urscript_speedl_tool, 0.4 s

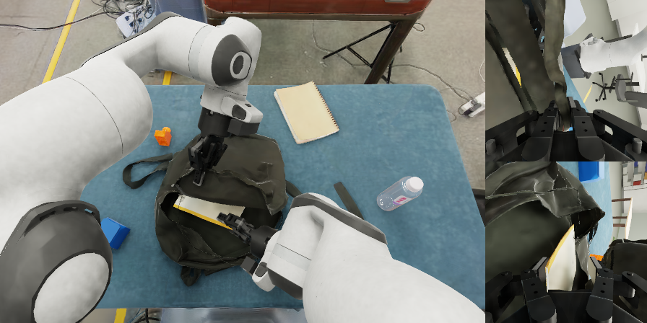R -43 763 153, -72 51 46, -41 -86 30, 50. L -99 628 233, -31 62 -72, -42 -77 -48, 9. Camera 861, -1 92 39, 100 1 0

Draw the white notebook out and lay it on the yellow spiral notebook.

speedl(in_tool([-0.002, 0.008, 0.004, -0.09, 0.04, -0.02]), a=5) # right
rq_move(105) # right
speedl(in_tool([0.002, 0.000, -0.001, 0.00, 0.00, 0.00]), a=5) # left
rq_move(254) # left
